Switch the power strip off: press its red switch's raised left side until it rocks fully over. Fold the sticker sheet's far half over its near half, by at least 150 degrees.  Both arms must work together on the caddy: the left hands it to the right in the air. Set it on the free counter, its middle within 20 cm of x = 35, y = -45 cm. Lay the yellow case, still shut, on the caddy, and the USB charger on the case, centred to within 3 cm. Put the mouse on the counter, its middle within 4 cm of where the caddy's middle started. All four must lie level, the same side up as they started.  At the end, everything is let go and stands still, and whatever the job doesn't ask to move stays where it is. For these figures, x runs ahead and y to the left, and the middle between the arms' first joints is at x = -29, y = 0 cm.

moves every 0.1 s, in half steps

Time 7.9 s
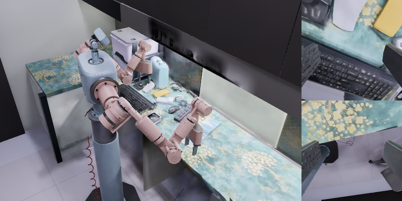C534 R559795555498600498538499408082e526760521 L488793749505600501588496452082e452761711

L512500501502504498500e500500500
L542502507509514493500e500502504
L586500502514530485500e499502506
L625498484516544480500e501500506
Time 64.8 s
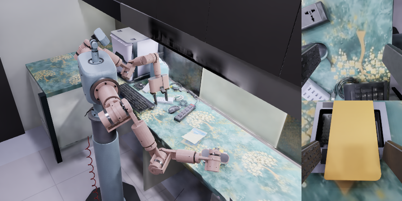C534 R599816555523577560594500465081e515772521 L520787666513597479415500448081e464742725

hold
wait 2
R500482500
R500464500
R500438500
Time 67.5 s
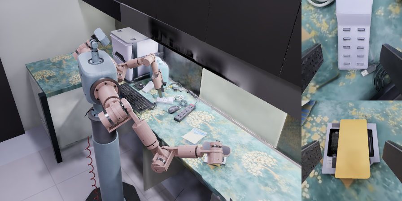C534 R599802556523576560594499466081e519769521 L523808722525597495481499402073e442759743

L502522496
L502520496500502500500
L500512496
L500512498
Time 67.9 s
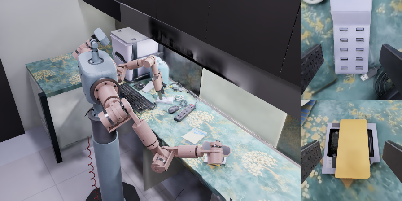C534 R599802556523576560594499466081e519769521 L524811722525597494480499402073e441761743

L500514500
L500514500
L500514500
L500512500
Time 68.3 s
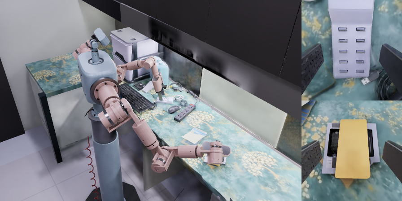C534 R599802556523576560594499466081e519769521 L524814722525597494480499402073e441762743

L498512500
L500510500
L500508500
L500508500
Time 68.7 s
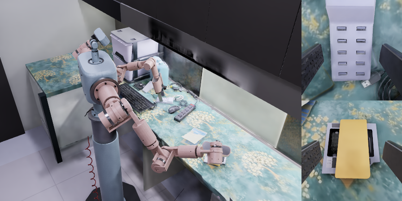C534 R599802556523576560594499466081e519769521 L524816722525597494480499402073e440762742

L500508500
L500506500
L500506500
L500506500
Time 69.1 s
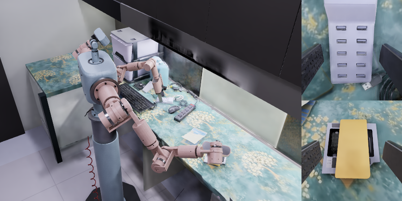C534 R599802556523576560594499466081e519769521 L524817722525597494480499402073e440763742

L498506502
L498506500
L500504500
L500504500
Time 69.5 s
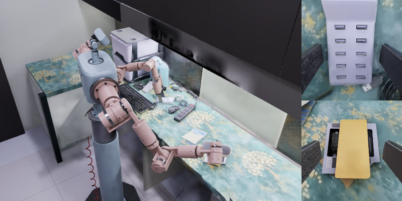C534 R599802556523576560594499466081e519769521 L524818721525597494480499402073e439763742

L500506500
L500506500
L500506502
L500504502
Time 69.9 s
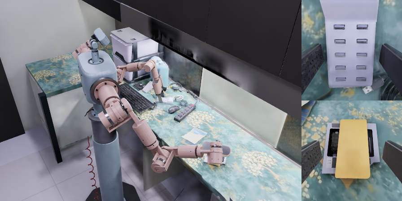C534 R599802556523576560594499466081e519769521 L524819721525597494480499402073e439764742

L500504500
hold
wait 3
L498502502
L496504504502502500500
